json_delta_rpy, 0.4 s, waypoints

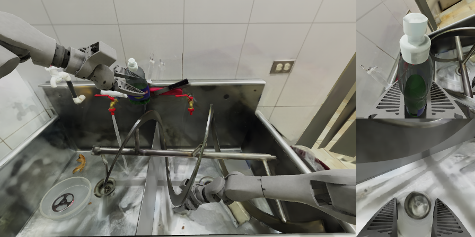R 427 24 15, 26 49 -83, 88 -48 0, 92. L 591 179 612, 56 -61 -56, -80 -20 -57, 59. Base. Camera 52 28 838, 81 0 -58, -1 -100 -1

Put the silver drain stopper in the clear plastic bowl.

{"right": {"position": {"x": 2.1, "y": -1.8, "z": 0.8}, "grip": 0.19}, "left": {"rotation": {"roll": 0.0, "pitch": -0.1, "yaw": 0.1}, "grip": 0.15}}
